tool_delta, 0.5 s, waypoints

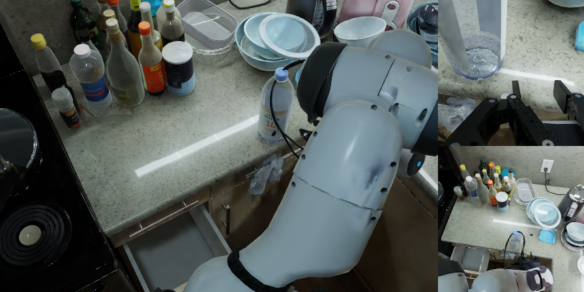R 252 998 721, -50 56 66, 77 -6 63, 45. Camera 1030, 0 83 55, 100 0 0

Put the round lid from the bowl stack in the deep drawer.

R540563534482499518499
